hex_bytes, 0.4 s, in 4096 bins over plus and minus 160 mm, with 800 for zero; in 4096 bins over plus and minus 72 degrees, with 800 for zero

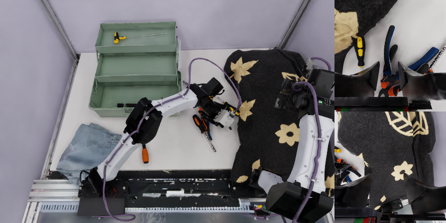R 419 694 421, 25 72 64, 94 -1 -35, 77. L 200 907 486, 61 77 -18, -62 33 -71, 43. Camera 948, -3 86 50, 100 4 0

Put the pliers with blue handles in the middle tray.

80080080080080080017D80A8018017FC7FE7FEFFF
